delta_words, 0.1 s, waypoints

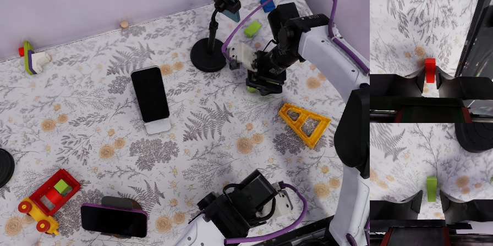R 213 741 380, -34 94 2, 7 1 100, 52. L 102 741 35, 33 94 10, 31 0 -95, 25. Camera 772, 0 94 34, 100 0 0

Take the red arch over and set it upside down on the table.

R left 1 down 10 away 1 tipleft 1 open 1 L left 5 down 10 near 2 tipnear 1 ccw 1 close 14
